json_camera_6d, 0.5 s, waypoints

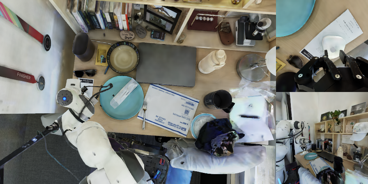R -339 20 1225, -9 -1 100, -75 66 -6, 38. Camera 1285, 0 -9 -100
{"arm": {"position": [-0.339, 0.020, 1.225], "rotation": [0.660, 0.749, 0.061, -0.746, 0.663, -0.061], "gripper": 0.038}}

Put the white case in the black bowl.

{"arm": {"position": [-0.354, 0.016, 1.228], "rotation": [0.714, 0.697, 0.070, -0.694, 0.717, -0.065], "gripper": 0.038}}
